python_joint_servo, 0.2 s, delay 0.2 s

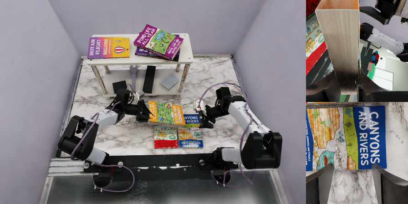R joints -1 74 48 -60 -42 -84, 206 -220 93, 4 67 -74, 100 -7 -1, 65. L joints -24 86 36 14 61 -64, 210 38 139, -1 -96 -29, 11 -29 95, 21. Camera -146 52 945, 49 -2 -87, -3 -100 0
right.servo_j([-0.010, 1.293, 0.844, -1.045, -0.726, -1.471])
right.gripper.move(0.065)
left.servo_j([-0.422, 1.507, 0.631, 0.252, 1.071, -1.109])
left.gripper.move(0.021)

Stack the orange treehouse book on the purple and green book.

left.servo_j([-0.409, 1.480, 0.669, 0.293, 1.136, -1.112])
left.gripper.move(0.000)
